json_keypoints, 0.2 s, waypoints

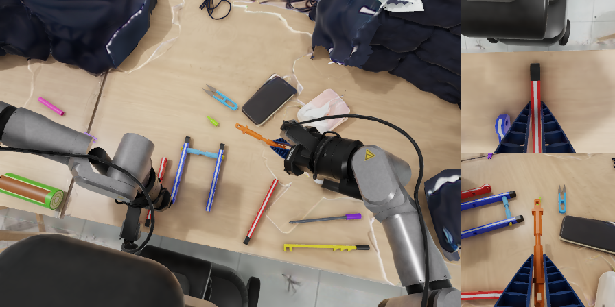R 417 -180 102, 17 68 -71, 97 -24 0, 13. L 198 99 19, -21 -1 -98, -5 100 0, 12. Camera 189 -120 911, 21 6 -98, 26 -97 0
{"right": {"points": [396.5, -261.6, 187.1, 400.9, -175.7, 101.8, 432.9, -183.7, 101.8]}, "left": {"points": [222.2, 99.8, 136.2, 196.8, 114.5, 18.7, 198.4, 82.7, 18.7]}}

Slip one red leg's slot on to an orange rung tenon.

{"right": {"points": [382.9, -254.6, 189.1, 388.5, -170.5, 103.1, 408.1, -174.3, 103.0]}, "left": {"points": [222.2, 99.8, 136.1, 197.1, 108.6, 18.7, 198.1, 88.6, 18.7]}}
